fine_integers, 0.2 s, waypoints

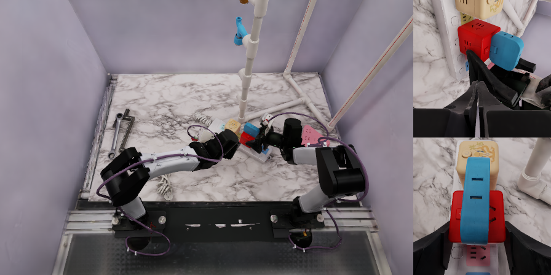R 333 -156 75, 53 78 -33, 82 -57 -2, 60. L 267 -76 139, 68 -38 -63, 54 -32 78, 0. Camera -168 44 968, 49 0 -87, -1 -100 0
33331,-15612,7540,-19456,-10044,-13721,5987,26731,-7621,13874,20062,11506,5713,0

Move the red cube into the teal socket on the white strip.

33733,-15417,7940,-19237,-10049,-13974,8240,26531,-7619,14274,20028,11401,5701,0
